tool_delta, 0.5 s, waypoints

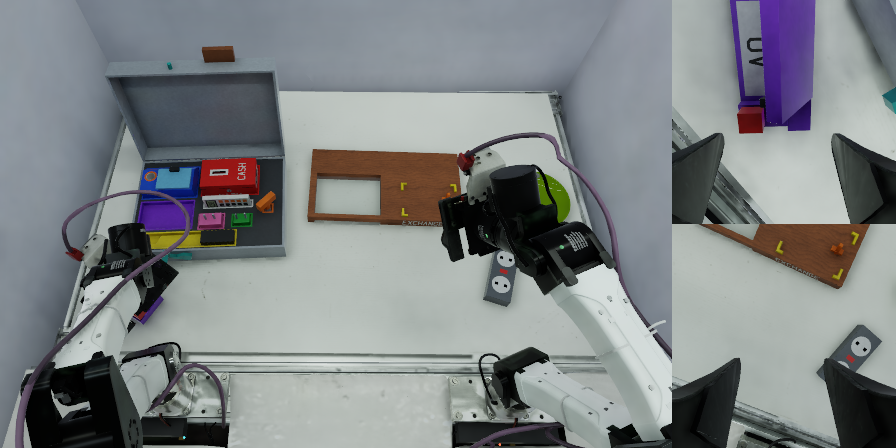R 220 734 398, -25 71 66, 93 -1 36, 67. L -376 918 341, -42 87 26, 53 0 85, 87. Camera 976, 0 87 49, 100 0 0

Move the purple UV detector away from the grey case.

R500500500500500500501 L503495501503501499501
